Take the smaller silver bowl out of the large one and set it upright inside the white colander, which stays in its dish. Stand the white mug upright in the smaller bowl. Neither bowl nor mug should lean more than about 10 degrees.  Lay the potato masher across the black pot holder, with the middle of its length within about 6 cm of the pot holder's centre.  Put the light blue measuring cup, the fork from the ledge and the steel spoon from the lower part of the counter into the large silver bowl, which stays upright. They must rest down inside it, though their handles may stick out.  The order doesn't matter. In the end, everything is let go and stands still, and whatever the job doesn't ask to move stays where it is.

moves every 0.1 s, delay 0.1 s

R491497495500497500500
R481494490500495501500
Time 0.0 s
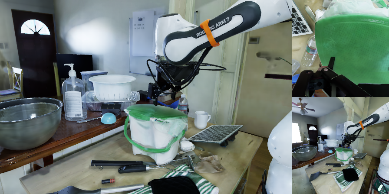C516 R523565441503596526414516452088e612480349

R469490484500492501500
R460486480500489502500
R458485481500489502500
R456485480499489502460
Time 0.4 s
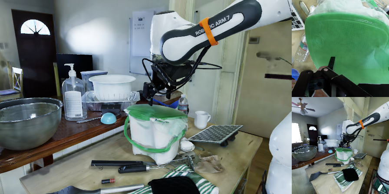C516 R514563436500596528418516445088e612480350

R455485481498488502460
R453485480498487502460
R464489486498490502460
R464489485498490501460
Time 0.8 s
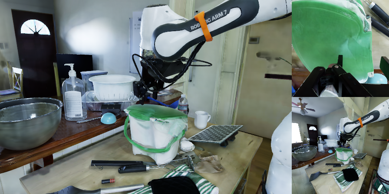C516 R502559430495596528424515437055e609479352

R462488484498490501463
R456486480498488502473
R464488484497490501483
R463488483497490501493
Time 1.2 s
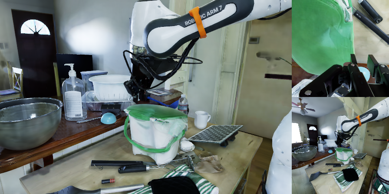C516 R492556425491596528430514430018e606479354

R462488483497489501500
R457486480498488501500
R466489484498490501500
R464488483498490501500
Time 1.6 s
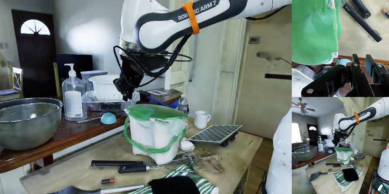C516 R482553420487595527437513424019e603479357

R463488483498489501500
R457486480498488501500
R465489484498490500500
R463489484498490500500
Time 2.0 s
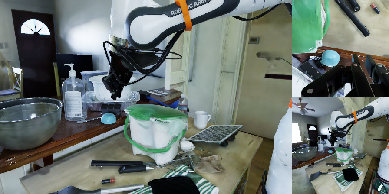C516 R472550414482595525444511418019e598479360

R462489484498489500500
R458487482499488500500
R466489486499491499500
R465489486500490499500
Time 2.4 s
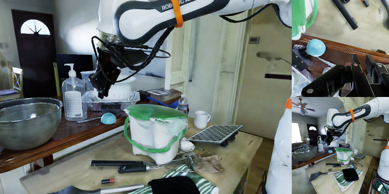C516 R462548408478595522451509413019e593480363

R463489486500489499500
R458488484501488500500
R466490489501491499500
R464490488501490499500
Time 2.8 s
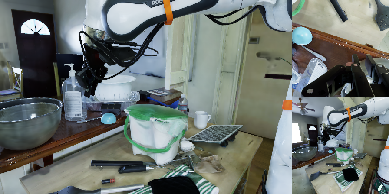C516 R452545403475595520459508409019e587481367

R462490488501489499500
R456489485501488500500
R465491489501490500500
R463492488500490500500
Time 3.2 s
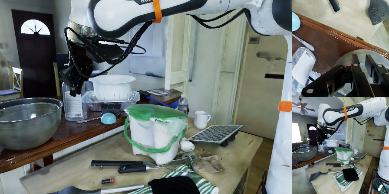C516 R442543397472594518468508406019e580483370

R461492488501490499500
R456491485501488500500
R463493489501491500500
R461495489500490500500
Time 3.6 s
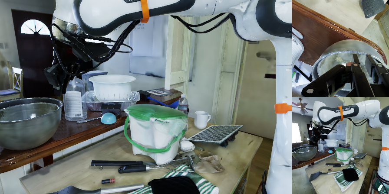C516 R432542392469594515476508403019e572487373

R459497489501490500500
R454497486501488500500
R463497489501491500500
R461502490500491500500
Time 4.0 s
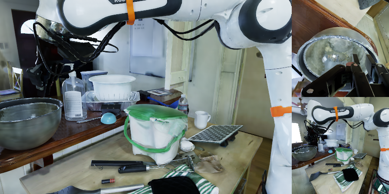C516 R421542387467593513485508401019e564492375

R458505491501491500500
R457506491501490500500
R459513493501491500500
R464517496500493500500
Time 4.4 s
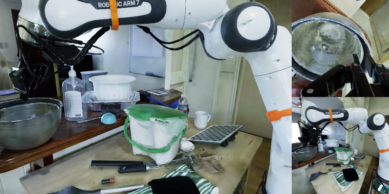C516 R411544383465593510493508401019e554499377

R471517500501495500500
R477514503501496500500
R482511504501497500500
R486508505
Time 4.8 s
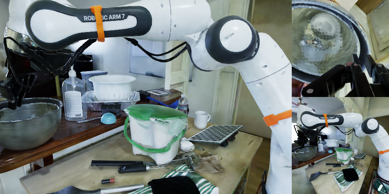C516 R404551382465593508496507400019e548506377

R489506505
R491505505
R492505505503498500500
R492505505503498500500
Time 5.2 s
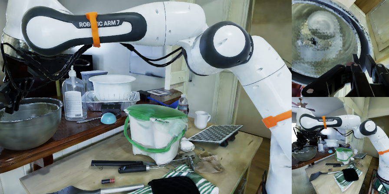C516 R402554382465593507497507400019e545508378

R492505505503498500500
R493503506
R494500506
R495498506
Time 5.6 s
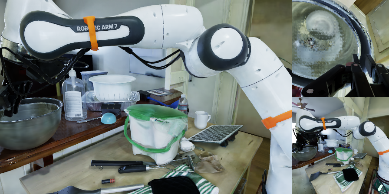C516 R401556382465594507497507400019e544510377

R496497506
R497497506
R497497505
R497498504
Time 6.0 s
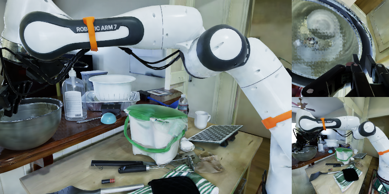C516 R401555383465593508498508400019e544510377

R498499503
hold
hold
hold
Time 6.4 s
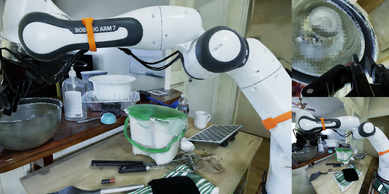C516 R400555384464593509499509400019e543511377

hold
hold
hold
hold
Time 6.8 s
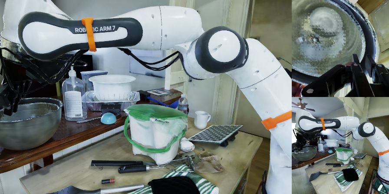C516 R400555384465593509499509400019e543511377

R500502498
R498505496
R496510494
R494515493
R492518494
R490520495
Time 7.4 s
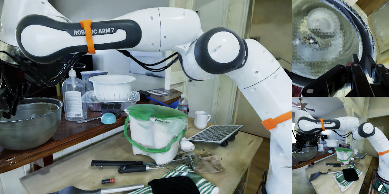C516 R400558382466594509500510400019e542512377

R489518498
R488519499498502502500
R489518500498502502500
R489516500498502502500
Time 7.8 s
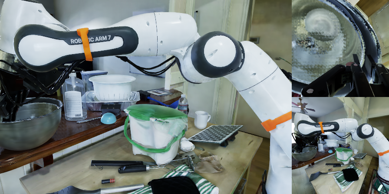C516 R398563383467594509500510401019e541514377

R490511500498502503500
R491508501499502503500
R492505500499502503500
R493505500499502502500
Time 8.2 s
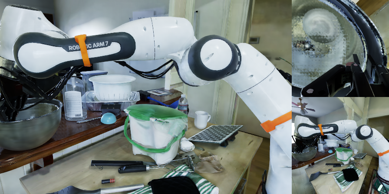C516 R397566383466594509500509400019e539516377

R493506500
R493506500
R494506500
R495506500
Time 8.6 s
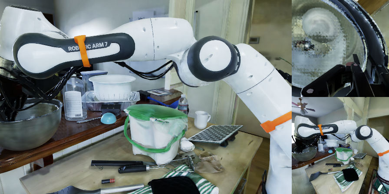C516 R397566383466594509500509400019e539516377

R495505499499501502481
R496505499499501502481
R496505500499501502484
R498503501500502501493
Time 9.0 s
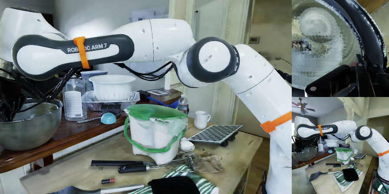C516 R396567383465593509499509400007e539517377

R499503501500501501493
R500503501500501500493
R500503501
R500503500
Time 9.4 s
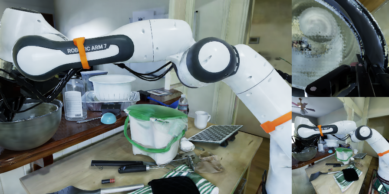C516 R395567383465593509498509400007e539517377

R500503500
R500503500
R500503500
R500503500
R500498500500501501493
R500492500501501502493
R498482499504500504493
R498473497508500505493
R499459496513500507493
R501448495517501508493
